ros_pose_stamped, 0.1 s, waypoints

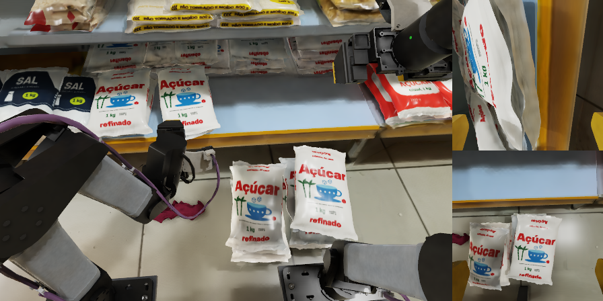R 271 -272 309, 46 1 -89, -1 -100 -1, 93. L 343 87 40, 88 -8 -46, -46 1 -89, 90. Camera -49 -7 603, 54 -4 -84, -7 -100 1
right_pose: {position: {x: 0.2712, y: -0.2722, z: 0.3086}, orientation: {x: -0.972, y: 0.006, z: -0.237, w: 0.005}}
right_gripper: {position: 0.0930}
left_pose: {position: {x: 0.3432, y: 0.0865, z: 0.0397}, orientation: {x: -0.588, y: 0.620, z: -0.388, w: 0.346}}
left_gripper: {position: 0.0897}

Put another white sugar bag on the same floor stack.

left_pose: {position: {x: 0.3564, y: 0.0779, z: 0.0483}, orientation: {x: -0.575, y: 0.614, z: -0.415, w: 0.348}}
left_gripper: {position: 0.0902}
